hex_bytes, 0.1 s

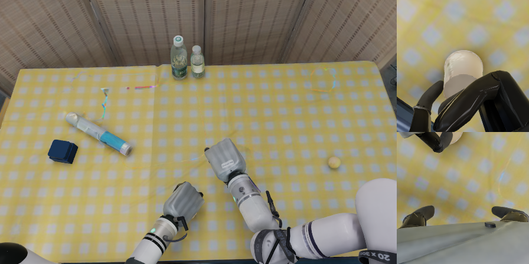R 58 746 214, -11 99 -3, -51 -3 86, 80, tips -17 81 135, -25 148 137, -30 87 92, -42 91 72, -59 88 68. L -47 809 115, 0 100 -1, 68 0 74, 54, tips 7 87 126, 25 131 140, 32 81 94, 39 80 74, 53 87 60. Camera 872, -1 92 40, 100 1 0

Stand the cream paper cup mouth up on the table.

81A7E28057BA8C583C2748008008008008008008008008008008008008008008008018057F17F48067F8833800800800800800800800800800800800800800800800
